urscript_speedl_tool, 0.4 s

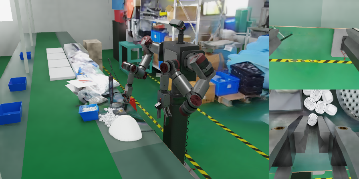R -82 852 1877, -20 98 -6, -30 0 96, 12. L 172 705 1343, 0 100 0, -38 0 92, 83. Camera 869, 0 34 94, 100 0 0

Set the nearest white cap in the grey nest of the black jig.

speedl(in_tool([0.014, -0.005, -0.073, 0.00, 0.00, 0.00]), a=5) # right
rq_move(254) # right
speedl(in_tool([0.000, 0.000, 0.000, 0.00, 0.00, 0.00]), a=5) # left
rq_move(0) # left
